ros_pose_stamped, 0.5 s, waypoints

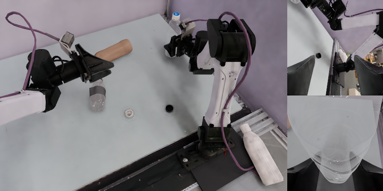R 474 -436 62, 98 16 -13, 16 -99 -1, 52. L 339 -94 200, 11 -99 -2, -48 -7 88, 73. Camera -119 -2 700, 50 -25 -83, -44 -90 0
right_pose: {position: {x: 0.4738, y: -0.4360, z: 0.0624}, orientation: {x: -0.749, y: -0.058, z: -0.658, w: 0.056}}
right_gripper: {position: 0.0522}
left_pose: {position: {x: 0.3393, y: -0.0941, z: 0.2004}, orientation: {x: 0.699, y: -0.140, z: 0.211, w: 0.668}}
left_gripper: {position: 0.0732}

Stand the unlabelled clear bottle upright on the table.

right_pose: {position: {x: 0.4740, y: -0.4341, z: 0.0570}, orientation: {x: -0.752, y: -0.060, z: -0.654, w: 0.060}}
right_gripper: {position: 0.0115}
left_gripper: {position: 0.0740}
